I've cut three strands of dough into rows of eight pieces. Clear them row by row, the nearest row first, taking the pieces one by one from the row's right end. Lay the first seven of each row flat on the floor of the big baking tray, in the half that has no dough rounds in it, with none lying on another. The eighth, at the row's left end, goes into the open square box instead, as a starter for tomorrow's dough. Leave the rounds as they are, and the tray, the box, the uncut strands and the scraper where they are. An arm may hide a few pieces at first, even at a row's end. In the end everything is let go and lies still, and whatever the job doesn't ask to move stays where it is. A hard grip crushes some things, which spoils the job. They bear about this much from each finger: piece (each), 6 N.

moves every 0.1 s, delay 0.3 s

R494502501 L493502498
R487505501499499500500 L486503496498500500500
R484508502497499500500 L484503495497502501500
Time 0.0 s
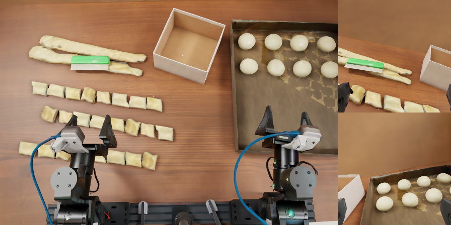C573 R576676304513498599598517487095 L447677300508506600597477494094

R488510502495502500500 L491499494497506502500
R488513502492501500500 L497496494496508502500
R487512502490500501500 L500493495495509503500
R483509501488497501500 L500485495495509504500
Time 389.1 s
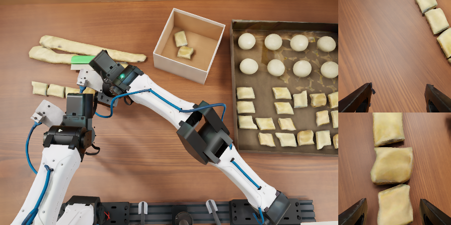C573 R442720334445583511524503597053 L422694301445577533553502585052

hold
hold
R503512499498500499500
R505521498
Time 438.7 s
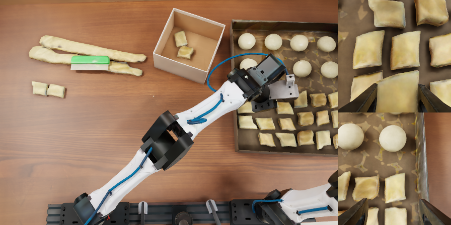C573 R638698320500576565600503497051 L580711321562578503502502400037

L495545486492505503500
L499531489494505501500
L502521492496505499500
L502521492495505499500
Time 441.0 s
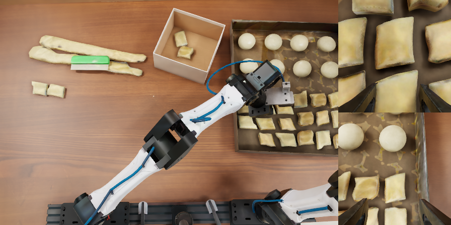C573 R638698320500576565600503497051 L581720319562578496496498400043

L502467502503500496500
L502457502503499495500
L502448502504499494500
L499447502504499495500
L496452502503498496500
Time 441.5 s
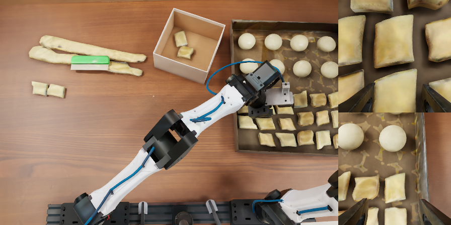C573 R638698320500576565600503497051 L581720319562578496496498400045

L491461502502496498500
L487468502501495499500
L481470505501491500500
L477469509502488500500
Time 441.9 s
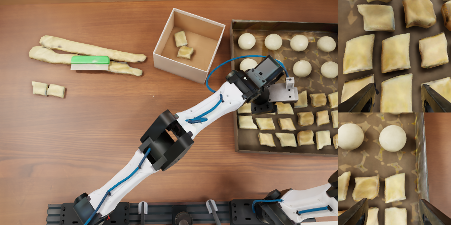C573 R638698320500576565600503497051 L580710319565576498496501400045

L470464512503483501500
L466462513503480501500
L461462513502477501500
L458464514502475502500
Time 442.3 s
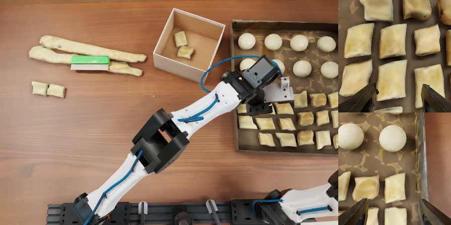C573 R638698320500576565600503497051 L575707318563578500502499400045

L455471515501473503500
L455478515502472503500
L453484515501472503500
L452488514501472503500
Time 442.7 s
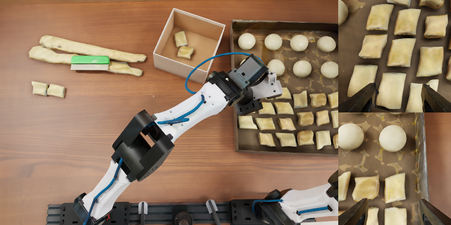C573 R638698320500576565600503497051 L563701319558581512521500402045

L452488514501472502500
L452488514501471502500
L451487514501471502500
L451487514501471502500
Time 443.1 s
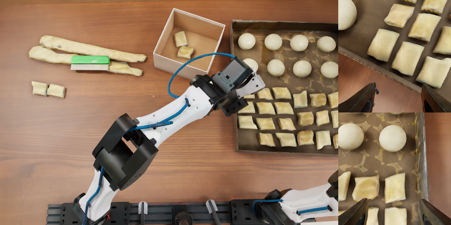C573 R638698320500576565600503497051 L549700321549584523543500410045

L462487513502477501500
L462488512502477501500
L458490510501476501500
L462490509501478501500
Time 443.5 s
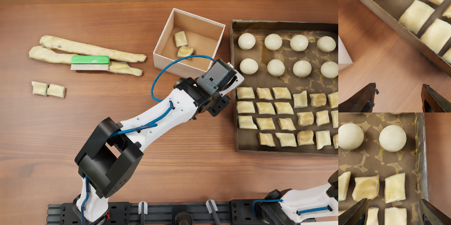C573 R638698320500576565600503497051 L536701323538587532564500423045

L459489510501477501500
L456491509500476502500
L460491507500479502500
L459491508501477502500
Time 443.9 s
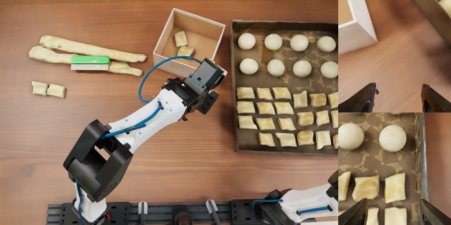C573 R638698320500576565600503497051 L525701326530588537577500437045

L456492507501476501500
L460492507501479501500
L458491508500477501500
L456492507500476502500
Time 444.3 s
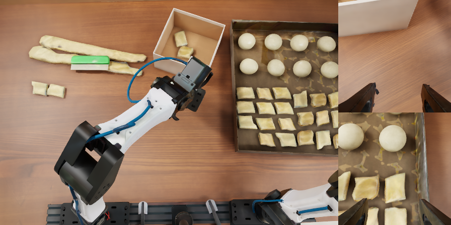C573 R638698320500576565600503497051 L514702327520590539588501453045

L461492505501479501500
L458492506501478501500
L455493505500477501500
L461492505500479502500
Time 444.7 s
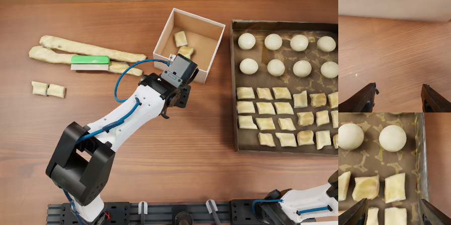C573 R638698320500576565600503497051 L502703329511592538596501471045

L459493505500478502500
L457493506500477501500
L462492506501480501500
L459492505501479501500
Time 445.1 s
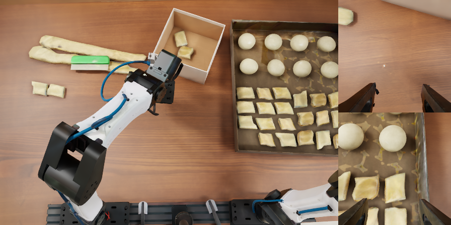C573 R638698320500576565600503497051 L491704331502593536600501490045

L456493504500477501500
L462493503501480501500
L459493504501479501500
L457494503500478501500
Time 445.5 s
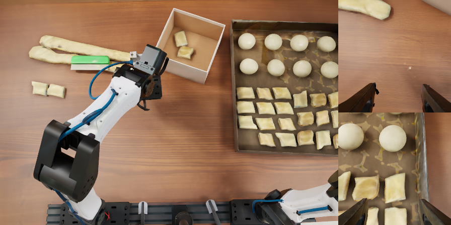C573 R638698320500576565600503497051 L479705333496595532600501510045

L462494502500481501500
L460495504500479501500
L458495504500478501500
L464495505500481501500
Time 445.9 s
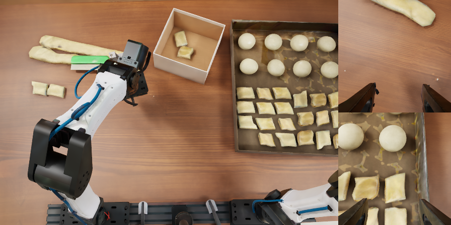C573 R638698320500576565600503497051 L467706334491596527596501529045

L463495508500480500511
L461496510500478500511
L468497511501482500505
L466498509500481500500
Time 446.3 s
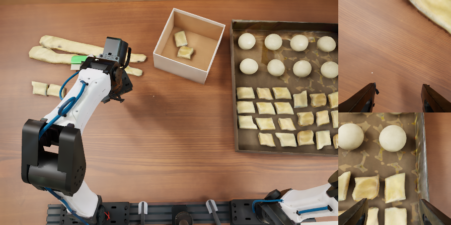C573 R638698320500576565600503497051 L455706334487597522588502547048

L463498509499480499500
L458498511499477498500
L454499511499475498500
L456500510500475498500
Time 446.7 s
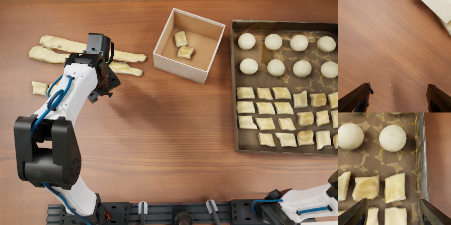C573 R638698320500576565600503497051 L444707335484597517578502563055

L457500510500476498500
L456500509500476498500
L456500510500476497500
L457502509500476497500
